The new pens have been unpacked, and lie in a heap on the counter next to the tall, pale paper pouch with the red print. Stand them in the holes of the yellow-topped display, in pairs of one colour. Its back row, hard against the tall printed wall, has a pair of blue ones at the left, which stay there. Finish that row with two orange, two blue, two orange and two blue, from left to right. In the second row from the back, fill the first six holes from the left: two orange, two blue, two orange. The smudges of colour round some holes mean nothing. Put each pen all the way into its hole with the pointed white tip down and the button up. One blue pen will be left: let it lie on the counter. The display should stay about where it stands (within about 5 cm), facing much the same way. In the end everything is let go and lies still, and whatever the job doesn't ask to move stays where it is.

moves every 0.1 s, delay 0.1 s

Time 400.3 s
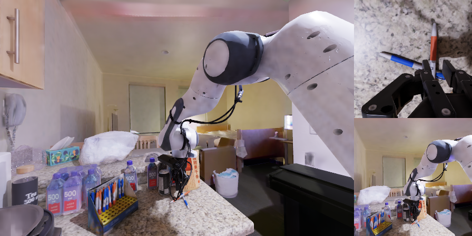C500 R502593420494600497442499581024e544466326

R498497502
R498497501
hold
hold
hold
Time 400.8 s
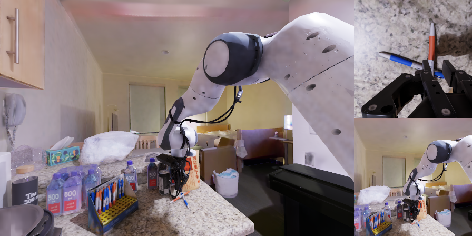C500 R501592420496600497443500582024e544466327

hold
hold
R500509500
R500516500
R500520501
R500521502
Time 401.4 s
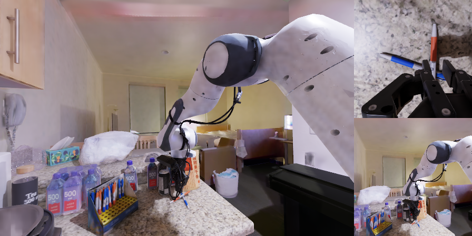C500 R501593420497600496443501582024e544466327

R498518505502500502500
R497515505503500503500
R496510505503500503500
R496509504502500503500
R496509504502500503500
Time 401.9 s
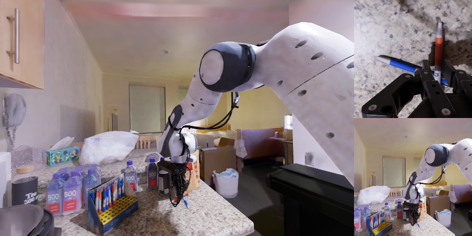C500 R502600419498600496443503582024e542469330

R496508504502500503500
R496507504502500503500
R496507504502500503500
R495505504502500504500
R495503504502500504500
